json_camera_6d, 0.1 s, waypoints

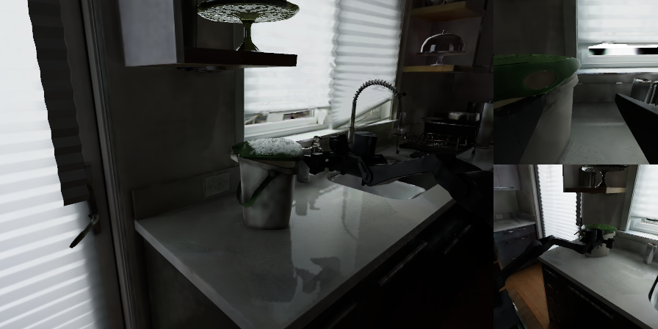R 218 -29 1010, -65 -23 72, 76 -16 63, 85. Camera 461, 0 -96 -28
{"arm": {"position": [0.218, -0.029, 1.010], "rotation": [0.029, -0.961, -0.276, 0.756, -0.159, 0.635], "gripper": 0.085}}

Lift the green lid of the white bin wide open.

{"arm": {"position": [0.218, -0.041, 1.006], "rotation": [0.028, -0.961, -0.276, 0.755, -0.161, 0.636], "gripper": 0.085}}
